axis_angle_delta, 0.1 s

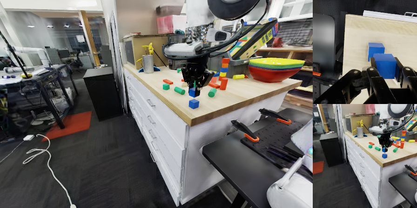R 320 228 68, 0 -1 -100, 100 10 -1, 30. Camera -9 534 249, 81 -34 -47, -41 -91 -6

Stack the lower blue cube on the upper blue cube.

position: -0.8 0.2 -0.5; rotation: 0.31 -0.14 -0.94 2.8; gripper: 2.0
